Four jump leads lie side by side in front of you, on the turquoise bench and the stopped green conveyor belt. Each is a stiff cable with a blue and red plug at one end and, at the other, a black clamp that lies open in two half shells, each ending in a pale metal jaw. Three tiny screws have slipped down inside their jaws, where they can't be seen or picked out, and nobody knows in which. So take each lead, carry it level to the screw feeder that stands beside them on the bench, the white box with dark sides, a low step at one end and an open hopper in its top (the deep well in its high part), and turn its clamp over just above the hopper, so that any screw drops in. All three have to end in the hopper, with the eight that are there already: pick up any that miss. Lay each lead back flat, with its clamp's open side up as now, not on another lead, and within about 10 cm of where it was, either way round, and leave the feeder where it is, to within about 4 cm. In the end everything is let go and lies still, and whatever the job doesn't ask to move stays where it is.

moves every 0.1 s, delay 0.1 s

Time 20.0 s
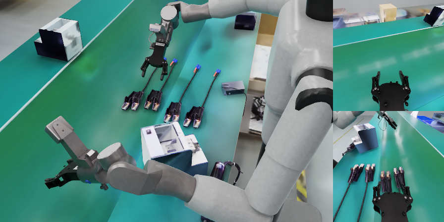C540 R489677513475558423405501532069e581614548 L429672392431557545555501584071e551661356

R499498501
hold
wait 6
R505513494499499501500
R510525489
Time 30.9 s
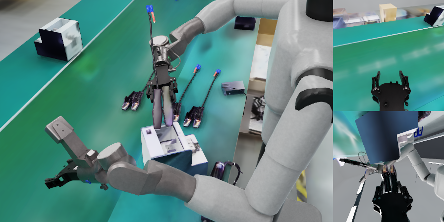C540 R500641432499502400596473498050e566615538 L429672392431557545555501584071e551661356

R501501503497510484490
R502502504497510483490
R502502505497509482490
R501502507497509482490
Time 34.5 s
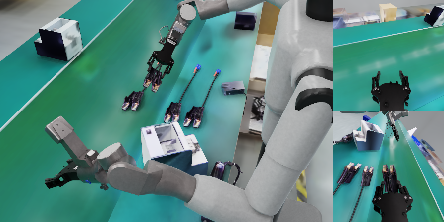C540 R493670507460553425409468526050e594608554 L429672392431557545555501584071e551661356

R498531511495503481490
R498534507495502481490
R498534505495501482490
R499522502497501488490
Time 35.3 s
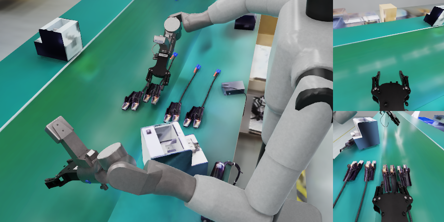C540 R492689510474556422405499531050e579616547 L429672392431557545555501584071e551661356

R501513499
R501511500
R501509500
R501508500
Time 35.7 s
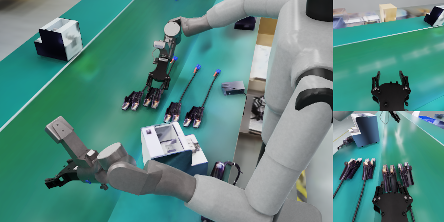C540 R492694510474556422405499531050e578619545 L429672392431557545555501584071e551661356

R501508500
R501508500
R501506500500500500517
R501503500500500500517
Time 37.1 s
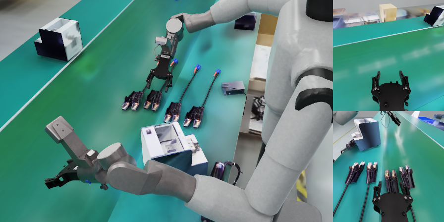C540 R496687505474557422405500531069e584614550 L429672392431557545555501584071e551661356

R517491486
R518482484
R525471476501499499500
R521474480
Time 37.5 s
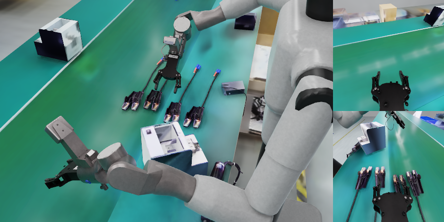C540 R505680496476557422405502531069e593610554 L429672392431557545555501584071e551661356

R511484490
R503494498
R500497501
R499499502
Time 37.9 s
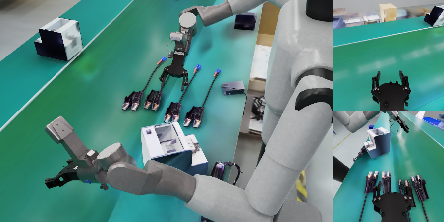C540 R508676493477557421404502530069e598607556 L429672392431557545555501584071e551661356

R499499502
R499499502
R499499502
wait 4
R505513495500501501500
R510526490
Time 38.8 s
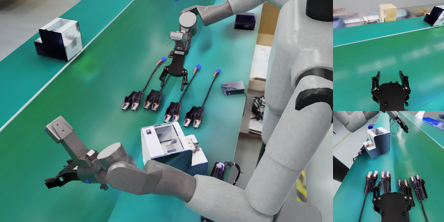C540 R507677494474557422405499531069e598608555 L429672392431557545555501584071e551661356

R516529488
R510526493
R504523496
R502521498
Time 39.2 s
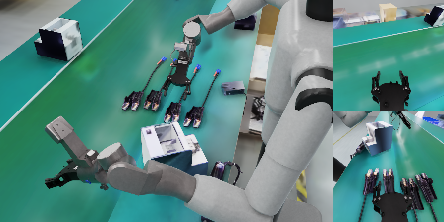C540 R511687491474557422405499531069e598610555 L429672392431557545555501584071e551661356

R502517498
R502514498
R502512499
R502510499
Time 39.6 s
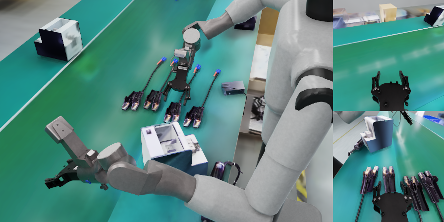C540 R511692491475557422405500531069e596612554 L429672392431557545555501584071e551661356

R501510498
R501510498
R502509498e500508498
R502507499e502507498
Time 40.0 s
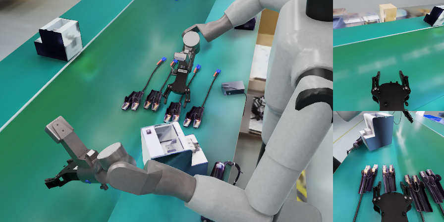C540 R511695491475557422405500531069e595614553 L429672392431557545555501584071e551661356

R502504498499500500460
R501502498499500500460
R501501499500500500460
R500501499500500500460
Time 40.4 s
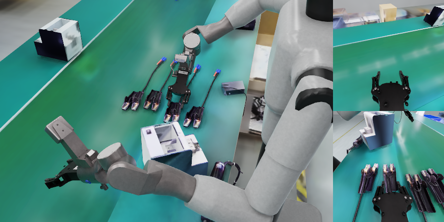C540 R511696491474557422405500531044e596615553 L429672392431557545555501584071e551661356

R500500499500500499460
R500500499500500499460
hold
hold
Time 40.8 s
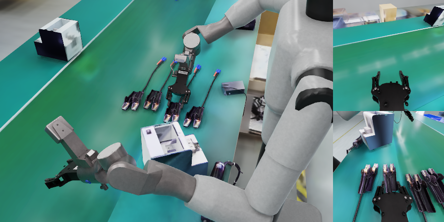C540 R511696491475557422405500531044e596615553 L429672392431557545555501584071e551661356

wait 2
R500488498
R499476496
R493458488499496501490
R490448480500491502490
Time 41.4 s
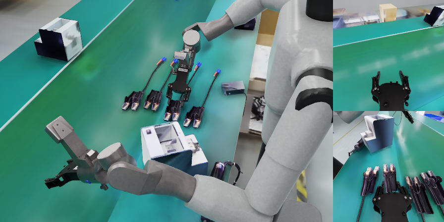C540 R511688488478558421404502529044e594613553 L429672392431557545555501584071e551661356

R483448469500486502490
R480452461499482502490
R479455459499482502490e456500484
R479455461500483502490e455497480
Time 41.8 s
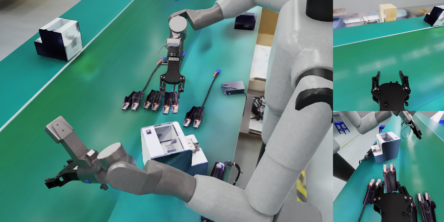C540 R506669474496557418400502506044e583610550 L429672392431557545555501584071e551661356

R480453463500487502490
R481450466500491501490
R487463478500495501490
R492477488
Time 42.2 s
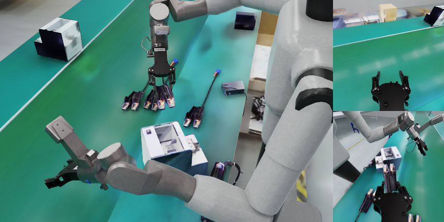C540 R499652461507557418400500491044e571607544 L429672392431557545555501584071e551661356

R497491497
R499496499
hold
hold
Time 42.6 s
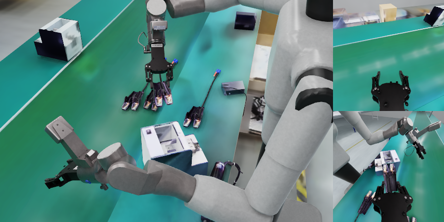C540 R498650460507557418400500492044e569606544 L429672392431557545555501584071e551661356

R500498490499500504490
R500498481499500509490
R502498472498500514490
R503498467498500517490
R505499476499499511490
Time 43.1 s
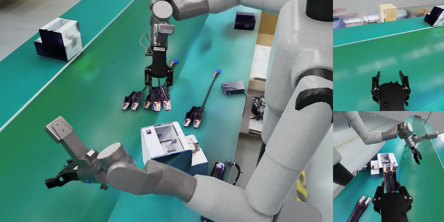C540 R498650449495556417402481493044e570607544 L429672392431557545555501584071e551661356

R504499478499499512490
R500498475498500518490
R505498474498499519490
R505499479498500519490
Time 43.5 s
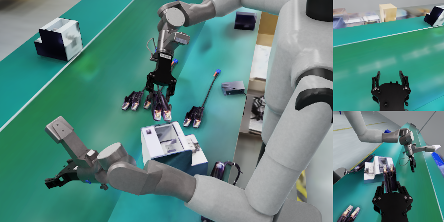C540 R498649439483552417409459493044e572609545 L429672392431557545555501584071e551661356

R504498486500500519490
R506498491502499519490
R504496496504499519490
R504496499505498518490
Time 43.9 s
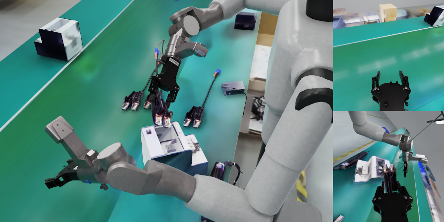C540 R498648435469548418424435491044e575610547 L429672392431557545555501584071e551661356

R503495500506498518490e510504504
R503494500507498518490e509504504
R503493499507497518490
R502493499508497518490
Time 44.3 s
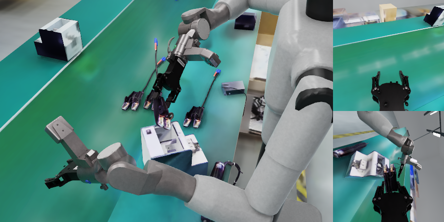C540 R499646435459547422445419480044e578610548 L429672392431557545555501584071e551661356

R502493498509496517490
R503492498509496517490
R502492498509495517490
R503493498509494516490
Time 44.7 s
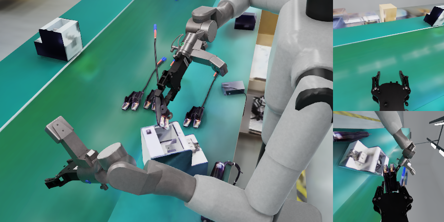C540 R499643434452546425468412466044e579609549 L429672392431557545555501584071e551661356

R502493498508494516490
R502494498508493517490e502501501
R503495498508492516490
R502495497508492516490
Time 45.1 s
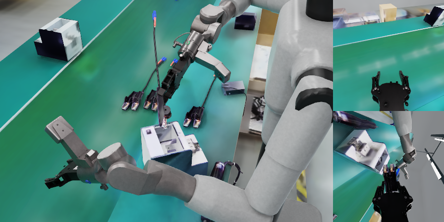C540 R500641433449543426494412453044e579608549 L429672392431557545555501584071e551661356

R502495498507491516490
R503497498506490516490
R501498500505490516490
R500500501503490516490
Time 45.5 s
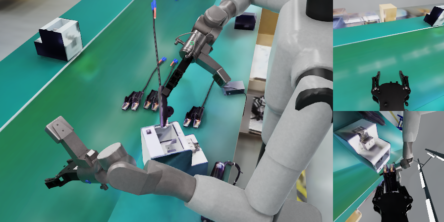C540 R501639431450538422523419446044e579607549 L429672392431557545555501584071e551661356

R499501502501490516490
R500504503500489515490
R500505504500489514490
R499506505499490514490e503511499
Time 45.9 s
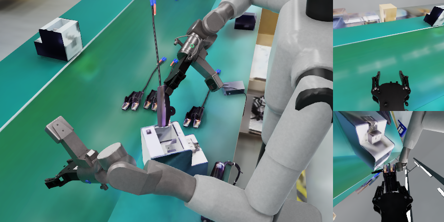C540 R501638431456526414550428452044e580609550 L429672392431557545555501584071e551661356

R500506504499490515490e501512498
R500505503499489515490
R499503501498489515490
R498505502499489515490
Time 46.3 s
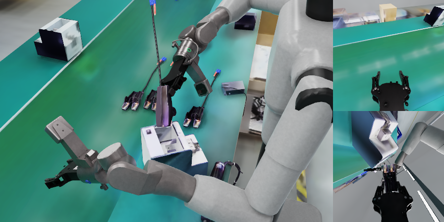C540 R501639432466515407573442464044e579612548 L429672392431557545555501584071e551661356

R499505502499489515490
R498504502499489515490
R499504501499489515490
R499504501499489515490
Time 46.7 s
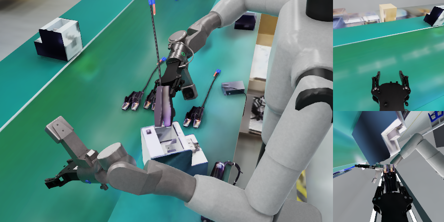C540 R501639433480507402589460479044e574614545 L429672392431557545555501584071e551661356

R499504501499489516490
R498504501499489516490
R498504501499494508490
R498502500
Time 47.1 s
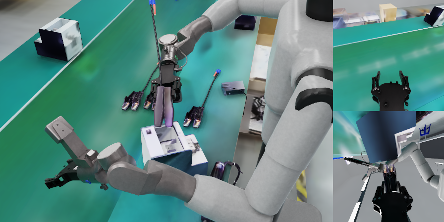C540 R501640433493503400597479492044e570615542 L429672392431557545555501584071e551661356

hold
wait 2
R500500500499502497490
R500500501498504493490
R501502502497508488490
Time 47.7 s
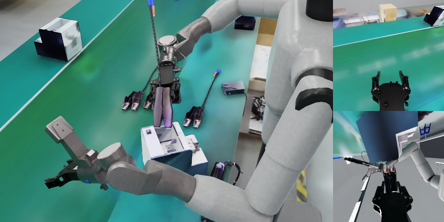C540 R501640432490502400596474490044e571616542 L429672392431557545555501584071e551661356

R500502503496510485490
R502503504495510483490
R502503504495510483490
R503503506495509483490
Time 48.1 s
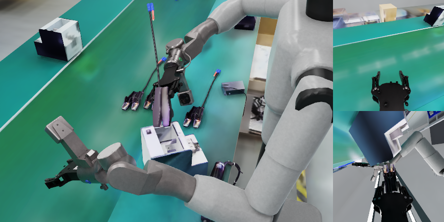C540 R500641433475499403585451479044e576617545 L429672392431557545555501584071e551661356

R502502507495508483490
R501502510496508483490
R502502511496508482490
R502502514496508482490
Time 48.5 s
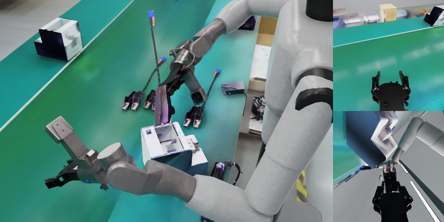C540 R500642437464500407566430474044e583617548 L429672392431557545555501584071e551661356

R503502515496508482490
R502502516496507482490
R503502517496506482490
R502502519496507482490e521498507
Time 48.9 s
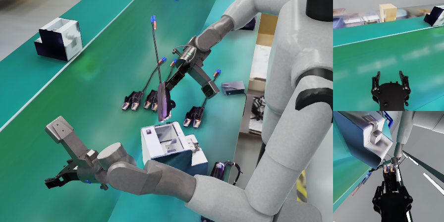C540 R501642443455505411542413474044e590616551 L429672392431557545555501584071e551661356

R502503520496507482490e521498507
R503504520496507482490
R503505521497508483490
R504504521497508483490
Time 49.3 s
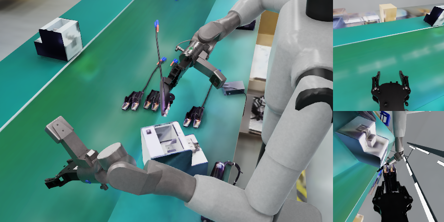C540 R502644450448513416515404477044e597614554 L429672392431557545555501584071e551661356

R505503521496507482490
R505503522496507482490
R504504523496508483490
R504505523496508483490
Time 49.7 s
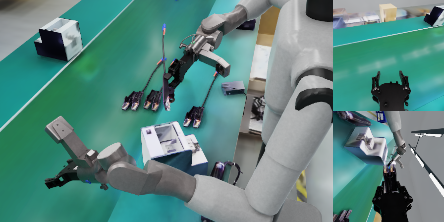C540 R504646459444522420486402483044e604610556 L429672392431557545555501584071e551661356

R504506522496507483490
R504507522496507483490
R504508523495507483490
R505510523495507483490
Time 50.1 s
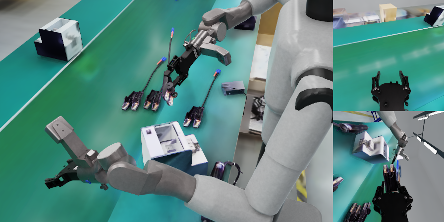C540 R506649467443531424459409494044e610607557 L429672392431557545555501584071e551661356

R504512523495508483490
R504514522495507483490
R504515522495507482490
R504516522494507482490
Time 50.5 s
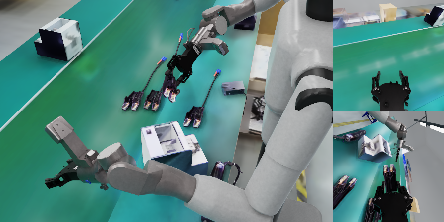C540 R508654475445540427437423506044e614605557 L429672392431557545555501584071e551661356

R504517521494506483490
R504520521495506482490
R503521520495506482490
R503522518495505482490
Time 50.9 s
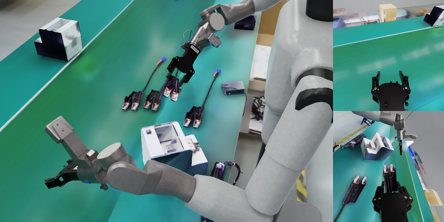C540 R510661483450547427420443518044e614605557 L429672392431557545555501584071e551661356

R503523516496504481490e495509499
R502524513496504481490e492511498
R501524511494504481490
R502528509494503481490
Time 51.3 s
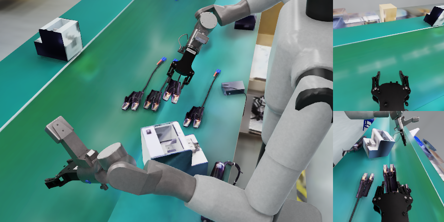C540 R511670488460554426409469527044e611608557 L429672392431557545555501584071e551661356

R501529509495503481490
R501532506495502481490
R500531503495501482490
R500521501497500488490
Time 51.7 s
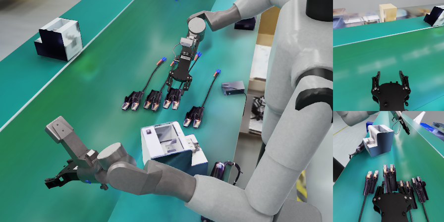C540 R511682491473557423405497531044e604612555 L429672392431557545555501584071e551661356

R500517501499500496490
R500518501
R502520500
R502517500
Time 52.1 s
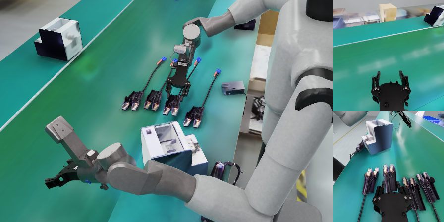C540 R511688491475557422405500531044e599615554 L429672392431557545555501584071e551661356

R501514500
R501511500
R501509500
R501509501
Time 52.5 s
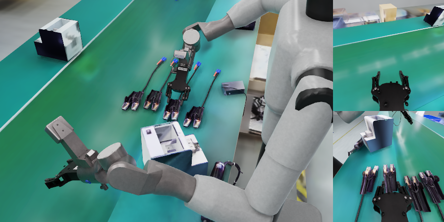C540 R511693491475557422405500531044e598617553 L429672392431557545555501584071e551661356

R501509501
R501508500
R501506500500500500517e501506498
R501504500500500500517e502506498
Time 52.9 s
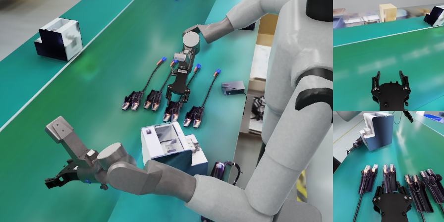C540 R511695491475557422405500531045e598618553 L429672392431557545555501584071e551661356

R501502500500500500514
R501502501
hold
hold
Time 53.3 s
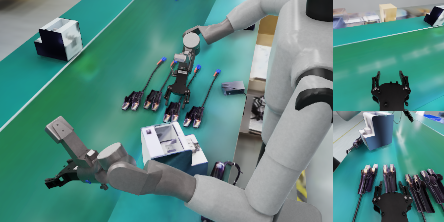C540 R511696491475557422405500531059e599619553 L429672392431557545555501584071e551661356

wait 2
R503484500
R505467499
R517464499500503501512
R530471497500506501512
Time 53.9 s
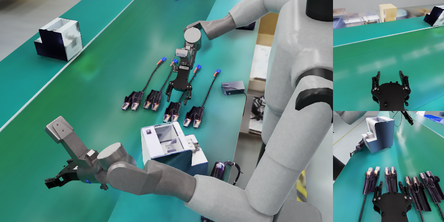C540 R514686490473557422405500532062e605614554 L429672392431557545555501584071e551661356

R538475497500507499508
R537473496500507499500
R526480498500505500500
R516489499
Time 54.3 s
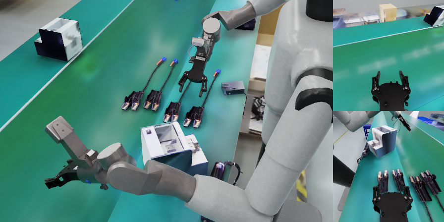C540 R527677488467557425408500540069e618606557 L429672392431557545555501584071e551661356

R506495500
R501498500
hold
hold
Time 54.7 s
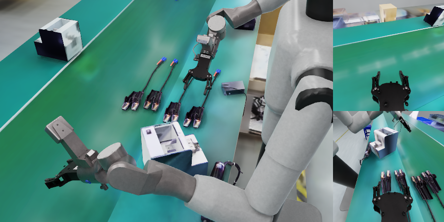C540 R529676488467557425409500540069e621604556 L429672392431557545555501584071e551661356

R505512495500502500500
R510524488500503500500
R515529485
R509526490
R504522496
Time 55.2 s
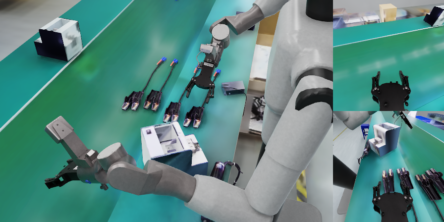C540 R532685484465557426410500543069e621605556 L429672392431557545555501584071e551661356

R502520500
R501516499
R501513499
R501511499
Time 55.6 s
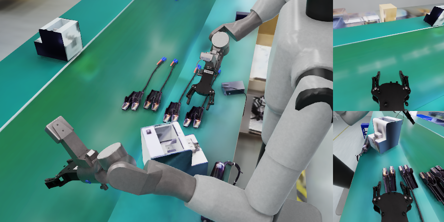C540 R532691484465557426410500543069e618608556 L429672392431557545555501584071e551661356

R501510500
R501509500
R501508500
R501508500
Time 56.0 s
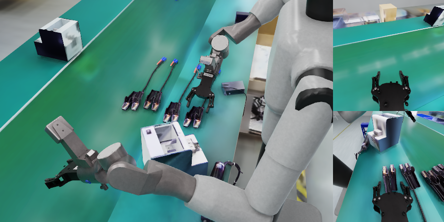C540 R532694484465557426410500543069e617610556 L429672392431557545555501584071e551661356

R501506499
R501504499499500499460
R501502500499500499460
R501501500500500500460
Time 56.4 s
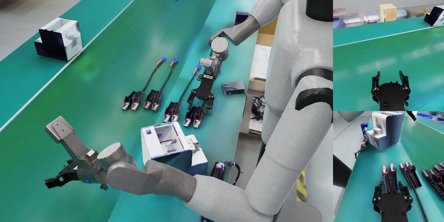C540 R532696484465557426410501543047e616611556 L429672392431557545555501584071e551661356

R501501499500500500460
R501501499500500500460
R501500500500500500460
hold
